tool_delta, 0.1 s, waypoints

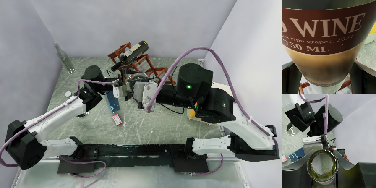R -23 373 254, -96 13 25, 9 -68 72, 26. L 19 499 368, 99 -9 5, 10 67 -73, 74. Camera 854, 3 85 52, 100 -4 0

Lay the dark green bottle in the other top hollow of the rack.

R511498498492503459474 L508466504502504531459
